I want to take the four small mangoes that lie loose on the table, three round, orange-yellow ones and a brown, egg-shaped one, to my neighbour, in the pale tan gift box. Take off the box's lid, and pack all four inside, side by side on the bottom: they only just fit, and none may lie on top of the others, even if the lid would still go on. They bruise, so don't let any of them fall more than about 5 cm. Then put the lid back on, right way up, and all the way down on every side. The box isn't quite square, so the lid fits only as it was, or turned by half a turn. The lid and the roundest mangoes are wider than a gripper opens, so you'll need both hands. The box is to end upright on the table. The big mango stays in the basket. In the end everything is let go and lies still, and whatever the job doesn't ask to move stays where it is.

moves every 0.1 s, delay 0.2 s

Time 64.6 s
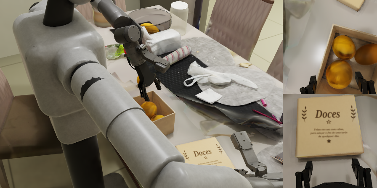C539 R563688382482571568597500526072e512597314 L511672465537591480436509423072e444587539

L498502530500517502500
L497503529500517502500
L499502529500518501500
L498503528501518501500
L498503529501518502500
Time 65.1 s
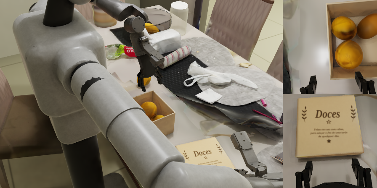C539 R563688382482571568597500526072e512597314 L510673479526591469414507450072e433583541

L498504528501518502500
L500504529501518501500
L499504527501518501500e503503500
L499504528501518501500e505505500
L498505525500519502500
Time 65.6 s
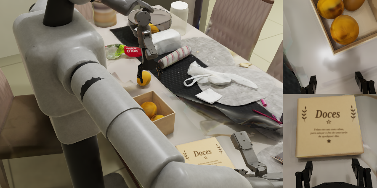C539 R563688382482571568597500526072e512597314 L509675493512592464402505482072e432579541

L498505526501519502500
L498506526501519501500
L498506527501519501500
L498507527501519502500
L498507526502519501500
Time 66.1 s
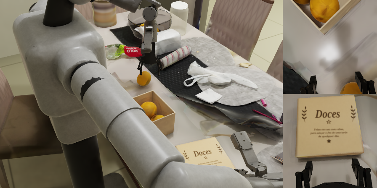C539 R563688382482571568597500526072e512597314 L508677507497593463402504517072e437581540

L498507526502518501500
L498506525501518501500
L498506525501518501500
L498506522501516501500e518498492
L499504515501512501500e516495492
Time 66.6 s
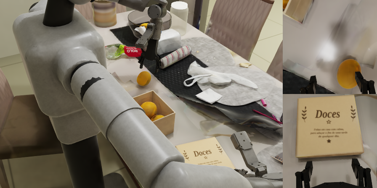C539 R563688382482571568597500526072e512597314 L507680519485594468411502546072e443583538

L500502513501507501500
L501501510500504500500
L499503508500503500500
L498503507500503500500
L499502506500503501500
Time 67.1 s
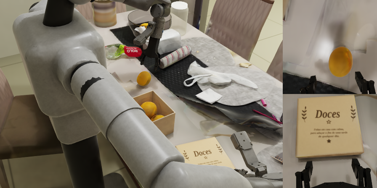C539 R563688382482571568597500526072e512597314 L507681528479594473421501562072e449583536

L499502505500503501500
L499502504500503500500
L499502504
L500502502
Le504497498
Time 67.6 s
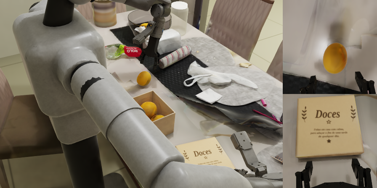C539 R563688382482571568597500526072e512597314 L506682532478594474424500565072e450584536

hold
L500499499
L501498497
L501498497
L501499497
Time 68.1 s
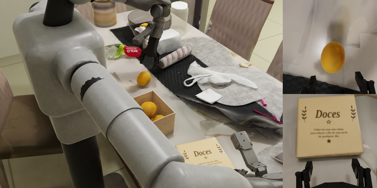C539 R563688382482571568597500526072e512597314 L506683533477594475425499566072e451584535

hold
hold
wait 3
L496509497
L493519494
L489527495
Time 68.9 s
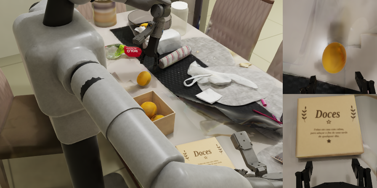C539 R563688382482571568597500526072e512597314 L506683532478594474425500566072e451584535

L489529494
L491525495
L493520496
L495515499e497513502
L495513499e497513502
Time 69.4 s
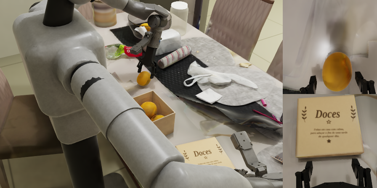C539 R563688382482571568597500526072e512597314 L503694528478594474425501566072e450588536

L497508500500500501471
L498504501501501501471
L500502502501500500481
L499501501500500500485
L499501501500500500485
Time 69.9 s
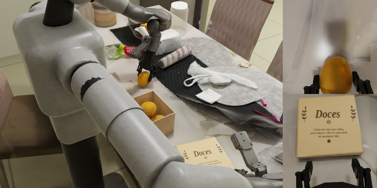C539 R563688382482571568597500526072e512597314 L502698528477594474425500566060e450592536

L499501501501500500485
hold
hold
L499491494500502500490
L498480487500504500490
L499470476499510500490
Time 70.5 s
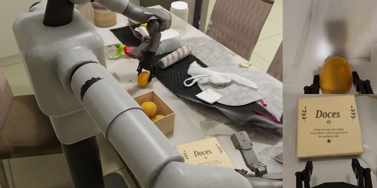C539 R563688382482571568597500526072e512597314 L501698527477594475425500567059e450591536

L499465467499515500490
L499466459498518501490
L500467456498519501490
L499469456499519501490
L498469456499519500490e517469483
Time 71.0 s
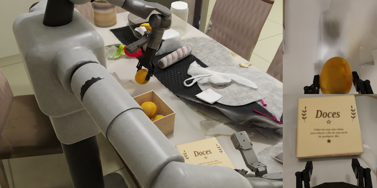C539 R563688382482571568597500526072e512597314 L500684513470593479442499581059e450582535

L498474460499517500490e517469480
L498478467500514501490
L498482471500512501490
L498483470500512501490
L498483468500513501490e516478476
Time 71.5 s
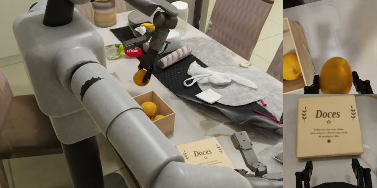C539 R563688382482571568597500526072e512597314 L498672493464592488467500595059e458571527

L498484469500513501490e516476474
L498484470500512501490
L497486468500512501490
L498487468500512501490
L498490468500513501490e514485470
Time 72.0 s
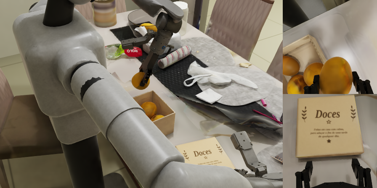C539 R563688382482571568597500526072e512597314 L497665477460591495488500599059e465563517

L498494470500512501490e514487471
L498496475501509500490
L499497480500507500490
L500497488500504500490
L500502491500503500490
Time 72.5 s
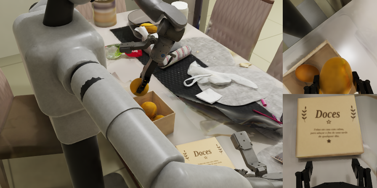C539 R563688382482571568597500526072e512597314 L496662463458591504508499600059e471559505

L500505492
L500507492500502500490
L500506495
L500505495500502500490
L501505495
